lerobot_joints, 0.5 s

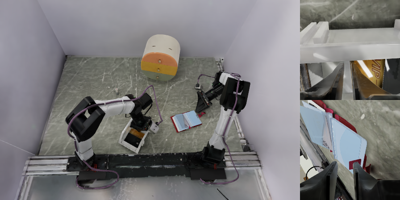R joints -17 134 94 -88 -39 -50, 289 -303 37, -27 74 -61, 21 -58 -79, 23. L joints -49 105 65 -47 26 70, 175 38 24, -29 -34 -89, -86 51 9, 9. Camera -175 35 938, 51 -5 -86, -3 -100 4
{"right_j1.pos": -16.6, "right_j2.pos": 134.2, "right_j3.pos": 94.1, "right_j4.pos": -87.6, "right_j5.pos": -39.2, "right_j6.pos": -50.1, "right_grip.pos": 25, "left_j1.pos": -48.7, "left_j2.pos": 104.7, "left_j3.pos": 64.7, "left_j4.pos": -46.6, "left_j5.pos": 25.9, "left_j6.pos": 70.2, "left_grip.pos": 10}

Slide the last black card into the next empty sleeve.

{"right_j1.pos": -16.6, "right_j2.pos": 134.2, "right_j3.pos": 94.1, "right_j4.pos": -87.6, "right_j5.pos": -39.2, "right_j6.pos": -50.1, "right_grip.pos": 26, "left_j1.pos": -48.4, "left_j2.pos": 104.6, "left_j3.pos": 64.5, "left_j4.pos": -46.2, "left_j5.pos": 25.9, "left_j6.pos": 69.9, "left_grip.pos": 14}
